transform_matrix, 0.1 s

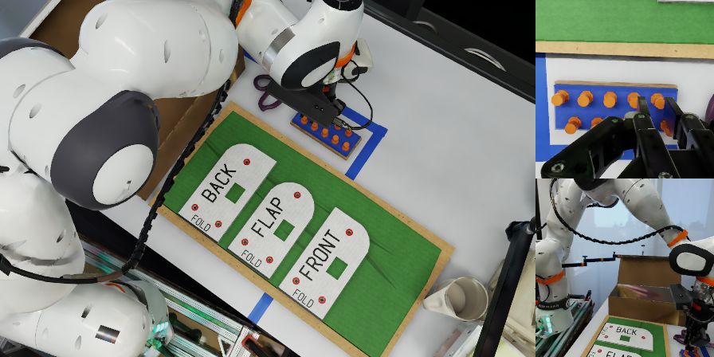R 535 -144 87, -17 4 -98, 13 99 1, 21. Camera 142 -297 1051, 22 17 -96, 45 -89 -5
matrix: -0.976 0.134 -0.174 0.535 0.130 0.991 0.037 -0.144 0.177 0.014 -0.984 0.087; gripper: 0.021

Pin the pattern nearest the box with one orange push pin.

matrix: -0.965 0.161 -0.206 0.542 0.158 0.987 0.034 -0.137 0.209 0.000 -0.978 0.073
